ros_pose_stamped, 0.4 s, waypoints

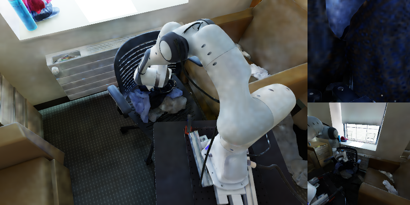R 568 274 86, 24 12 -96, 84 47 27, 76. Camera -266 313 1147, 54 -3 -84, -6 -100 0
pose: {position: {x: 0.5683, y: 0.2739, z: 0.0857}, orientation: {x: 0.501, y: 0.855, z: 0.115, w: 0.073}}
gripper: {position: 0.0761}

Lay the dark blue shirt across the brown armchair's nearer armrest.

pose: {position: {x: 0.5579, y: 0.2694, z: 0.0680}, orientation: {x: 0.495, y: 0.860, z: 0.112, w: 0.062}}
gripper: {position: 0.0221}
